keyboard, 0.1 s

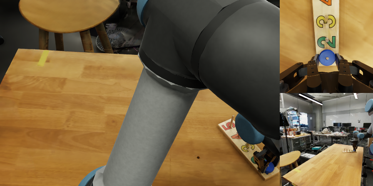R 353 829 537, 0 100 0, 89 0 46, 35. Camera 865, 0 72 70, 100 0 0

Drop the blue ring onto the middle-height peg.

> r5 x35
